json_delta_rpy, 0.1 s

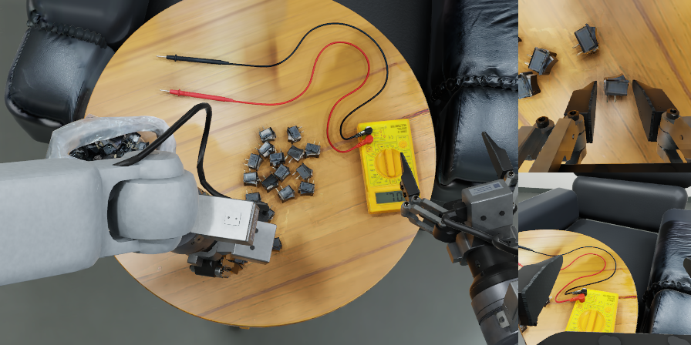R 418 -211 164, 95 15 -27, 15 -99 -1, 98. L 335 36 17, -8 -28 -96, -96 28 0, 33. Camera 170 28 1112, 24 -2 -97, -10 -99 0

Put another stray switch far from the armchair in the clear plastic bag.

{"left": {"position": {"x": 0.2, "y": -0.4, "z": 0.3}, "rotation": {"roll": 0.0, "pitch": 0.0, "yaw": 0.2}, "grip": 0.00}}
